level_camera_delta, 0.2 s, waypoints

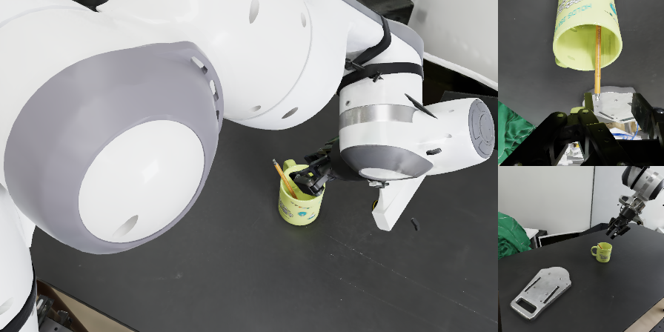R 95 701 487, -50 78 38, -60 0 -80, 43. Camera 876, 0 82 58, 100 0 0

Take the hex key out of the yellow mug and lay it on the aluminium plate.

R486522516500502499501
